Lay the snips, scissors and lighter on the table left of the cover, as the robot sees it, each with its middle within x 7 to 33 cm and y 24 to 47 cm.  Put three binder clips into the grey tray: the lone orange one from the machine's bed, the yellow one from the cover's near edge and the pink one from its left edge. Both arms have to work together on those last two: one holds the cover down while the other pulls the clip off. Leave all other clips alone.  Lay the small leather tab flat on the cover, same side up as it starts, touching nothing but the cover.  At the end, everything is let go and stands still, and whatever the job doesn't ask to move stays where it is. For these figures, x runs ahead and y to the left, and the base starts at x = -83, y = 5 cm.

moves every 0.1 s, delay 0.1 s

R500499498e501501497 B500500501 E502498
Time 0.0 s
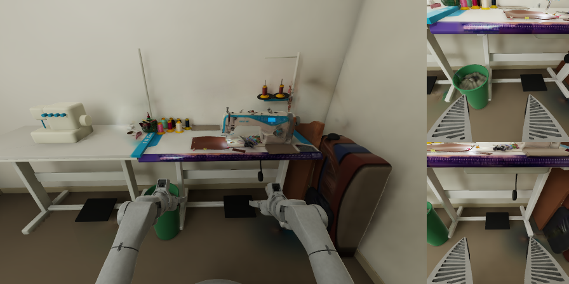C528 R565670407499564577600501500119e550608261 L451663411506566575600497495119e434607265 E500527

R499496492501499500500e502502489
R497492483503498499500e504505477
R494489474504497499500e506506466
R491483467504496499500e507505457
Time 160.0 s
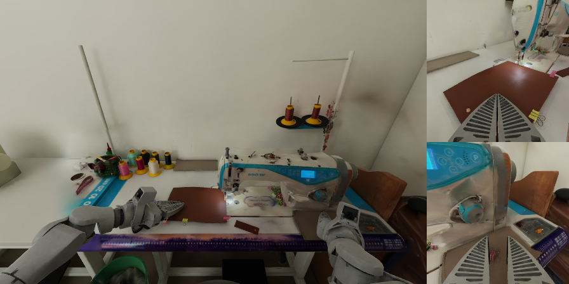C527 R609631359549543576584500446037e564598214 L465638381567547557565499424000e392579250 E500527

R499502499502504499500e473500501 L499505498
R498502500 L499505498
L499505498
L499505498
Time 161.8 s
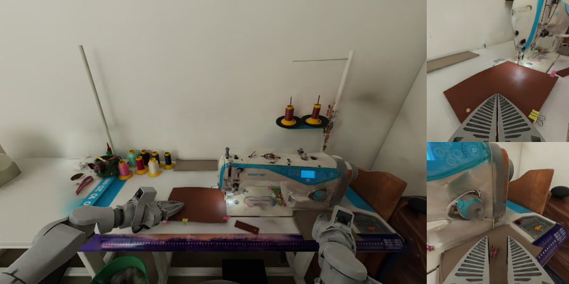C527 R609634360552542575582500443037e558598214 L465638381567547557565499424000e392579250 E500527

R500508504e485500504 L499505498
R501511502 L499505498
R502510502 L499505498
R502508502 L499505498
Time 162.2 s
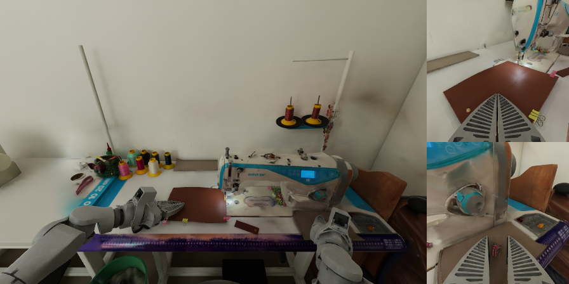C527 R609638360552542575582501443037e555598215 L465638381567547557565499424000e392579250 E500527

R501506502 L499505498
R501503502 L499505498
R500501502 L499505498
R500500502500500500495e495500503 L499505498
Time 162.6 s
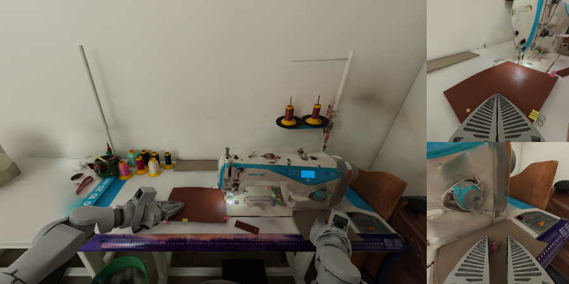C527 R609640361552542575582501443037e554598215 L465638381567547557565499424000e392579250 E500527

R500500502500500500495 L499505498
R500501501499500501492 L499505498
R501501500499500500492 L499505498
R500500501500500500492 L499505498
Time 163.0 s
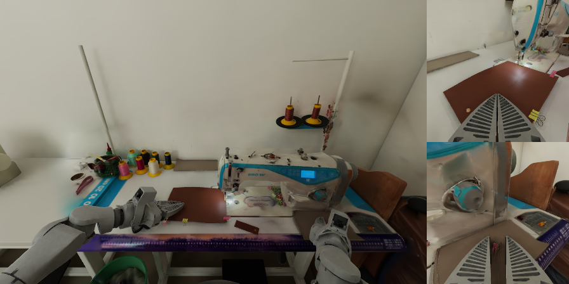C527 R609640361552542575582501443024e554598216 L465638381567547557565499424000e392579250 E500527

R500500500500500500492 L499505498
R500500500500500500492 L499505498
R500500500500500500492 L499505498
R500500500500500500493 L499505498
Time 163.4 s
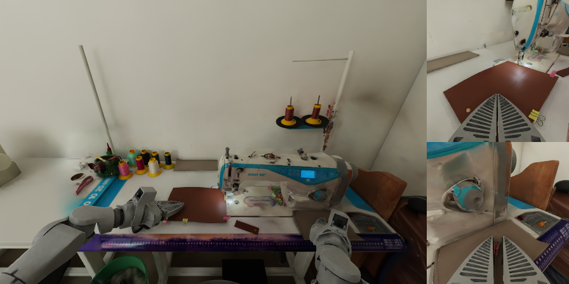C527 R609640361552542575582501443016e554598216 L465638381567547557565499424000e392579250 E500527

R500500500500500500495 L499505498
R500500500500500500495 L499505498
R500494500500500500506 L499505498
R501488500 L499505498
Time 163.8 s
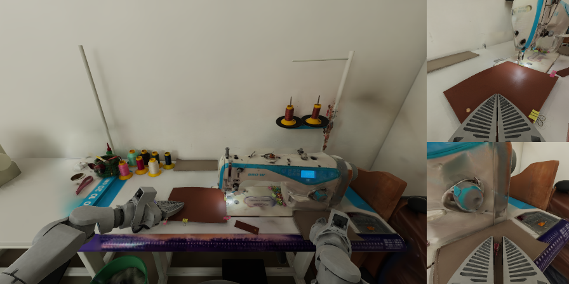C527 R609638361552541575582501443016e554598216 L465638381567547557565499424000e392579250 E500527

R501489499 L499505498
R503490497 L499505498
R504489496 L499505498
R505489495 L499505498
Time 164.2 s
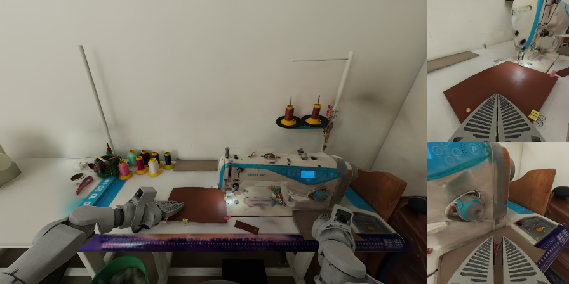C527 R610633361552541575582501443016e553598216 L465638381567547557565499424000e392579250 E500527

R504493496e495499500 L499505498
R502499497e494499500 L499505498
R500502498 L499505498
R500503499 L499505498
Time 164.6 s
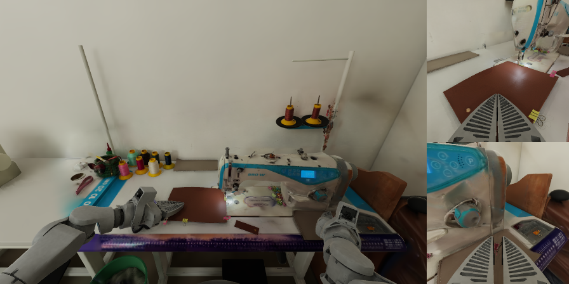C527 R611631360552541575582501443016e552598216 L465638381567547557565499424000e392579250 E500527

R500502499 L499505498
R500503499 L499505498
R500503499 L499505498
R500502499 L499505498
R500502499 L499505498
L499505498
L499505498
L499505498
L499505498
L499505498
R506500500500498500500 L499505498
R512500501500497500500 L499505498
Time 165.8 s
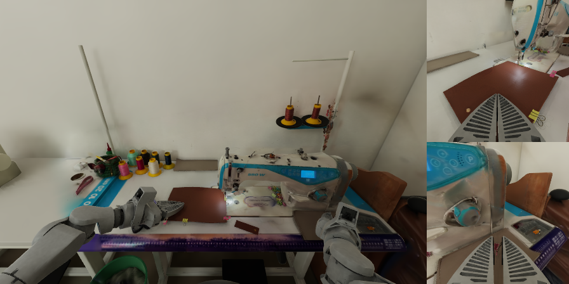C527 R612631360551542575583501443016e554598215 L465638381567547557565499424000e392579250 E500527

R513500501500496500500 L499505498
R512500501500495501500 L499505498
R512501501500495501500 L499505498
R512500501500496500500 L499505498
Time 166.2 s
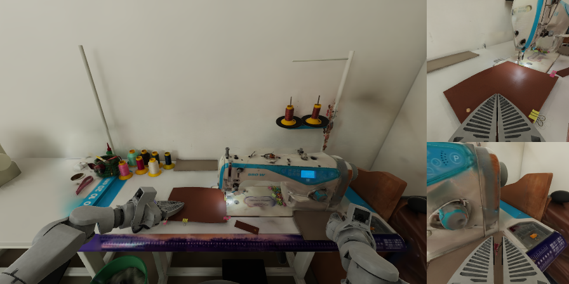C527 R619631360547542578586501448016e558598214 L465638381567547557565499424000e392579250 E500527

R508501501500497500500 L499505498
R508501501500496500500 L499505498
R511501502500496500500 L499505498
R513500502500496500500 L499505498
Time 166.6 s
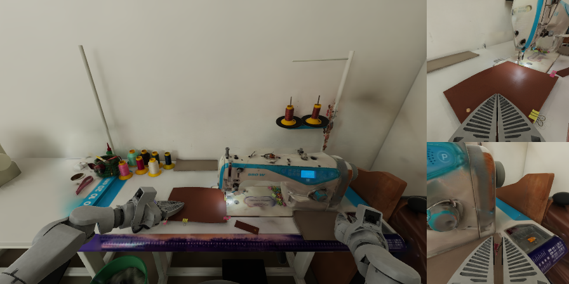C527 R624631360543542580588500452016e563597213 L465638381567547557565499424000e392579250 E500527

R513499502500496501500 L499505498
R513500502500495501500 L499505498
R512501501500495500500 L499505498
R509501501500497500500 L499505498
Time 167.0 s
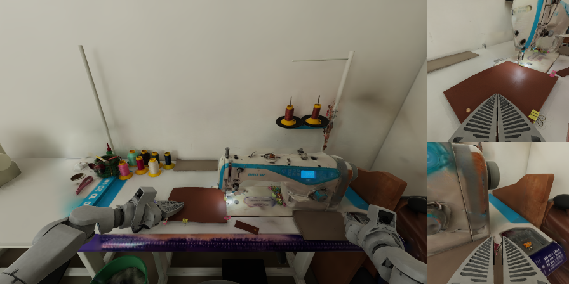C527 R630632361538542582591500458016e569597213 L465638381567547557565499424000e392579250 E500527

R509499502501497500500 L499505498
R511499503501496500500 L499505498
R513499502500496500500 L499505498
R513498502500496501500 L499505498
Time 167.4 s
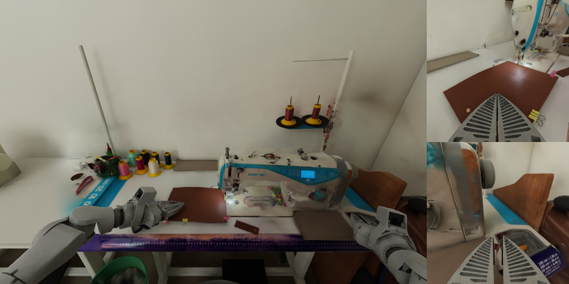C527 R635632361534542584592500462016e574596212 L465638381567547557565499424000e392579250 E500527

R513499502500495501500 L499505498
R512501502500495500500 L499505498
R512500502501496500500 L499505498
R513500502501496500500 L499505498
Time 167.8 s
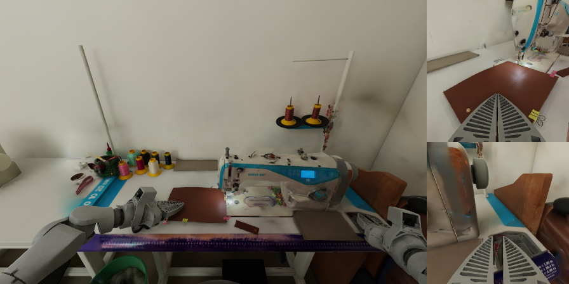C527 R640632361529542586595500468016e579594212 L465638381567547557565499424000e392579250 E500527

R514500502501496500500 L499505498
R513500503501496500500 L499505498
R510504503501497500500 L499505498
R507508503500497500500 L499505498
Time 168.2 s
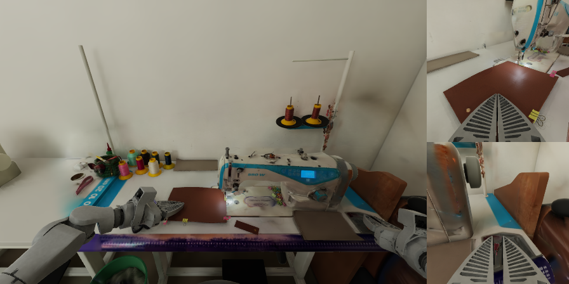C527 R646634362525542587596501472016e583593213 L465638381567547557565499424000e392579250 E500527

R507510502 L499505498
R506505502 L499505498
R502506503 L499505498
R499509504 L499505498
